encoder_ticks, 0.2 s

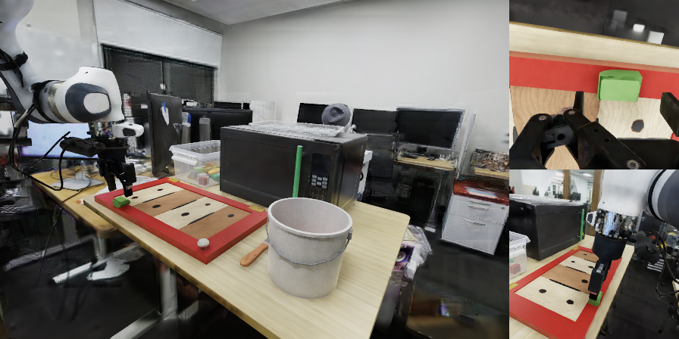R joints -9 0 29 -148 -3 154 19, 436 154 65, 8 -1 -100, -7 100 -1, 74. Camera 74 -554 354, 81 52 -27, 55 -83 5
1943,2049,2380,362,2017,3801,2270,74

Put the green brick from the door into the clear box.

1945,2106,2363,357,1934,3867,2339,75
